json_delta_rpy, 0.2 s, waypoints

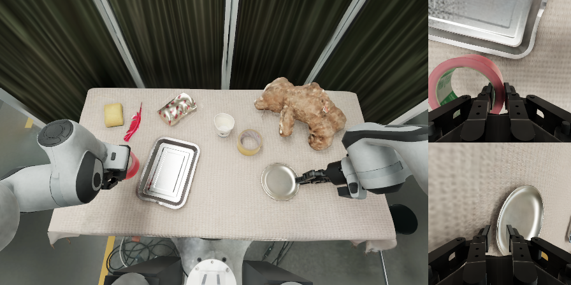R 392 -308 27, -4 64 -77, -5 76 64, 22. L 364 326 98, 0 0 -100, -100 -3 0, 15. Camera 185 -4 837, 39 2 -92, 5 -100 -1

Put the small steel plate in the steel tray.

{"right": {"position": {"x": -0.2, "y": 0.0, "z": 0.1}, "grip": 0.24}, "left": {"position": {"x": 0.1, "y": 0.0, "z": 0.2}, "rotation": {"roll": -0.2, "pitch": -0.1, "yaw": -0.1}, "grip": 0.00}}
